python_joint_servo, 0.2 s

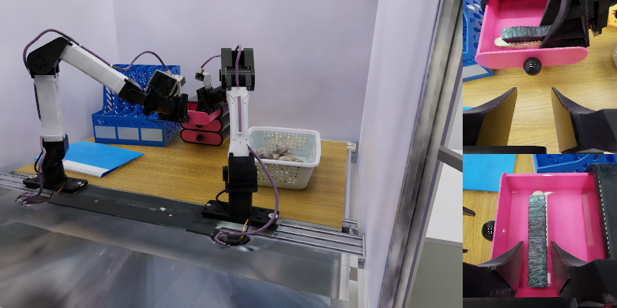R joints 21 125 107 -37 -58 -50, 433 -3 153, -2 90 -44, 100 1 -3, 40. L joints -57 93 55 8 -50 -22, 327 20 162, 95 -7 -32, -8 -100 -2, 51. Camera -763 -522 493, 89 28 -36, 31 -95 0
right.servo_j([0.360, 2.189, 1.875, -0.654, -1.006, -0.865])
right.gripper.move(0.040)
left.servo_j([-1.003, 1.621, 0.963, 0.143, -0.866, -0.388])
left.gripper.move(0.051)

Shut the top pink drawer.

right.servo_j([0.365, 2.168, 1.867, -0.644, -0.980, -0.847])
left.gripper.move(0.050)
